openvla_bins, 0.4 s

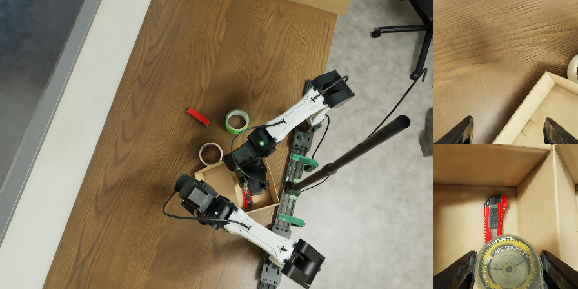R 108 137 1214, -6 72 70, -95 18 -26, 47. L -81 165 1157, -38 -10 92, 65 -74 18, 55. Camera 1322, 0 -24 -97

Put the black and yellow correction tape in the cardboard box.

131 134 159 129 130 126 11 128 128 128 128 128 128 156
